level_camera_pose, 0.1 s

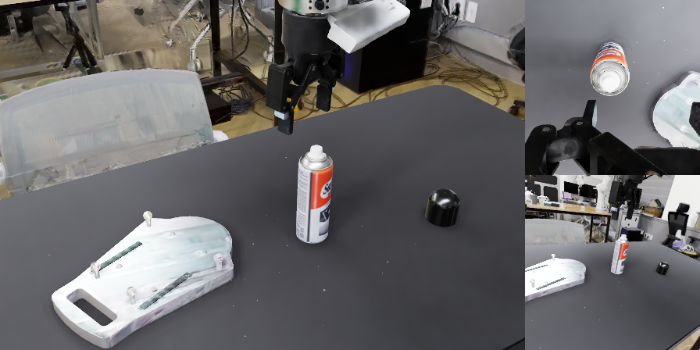R 60 390 756, -1 100 3, -64 2 -77, 86. Camera 611, 0 54 84, 100 0 0
R515597439499600503436502423086

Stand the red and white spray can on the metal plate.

R518602442500600500440499420085
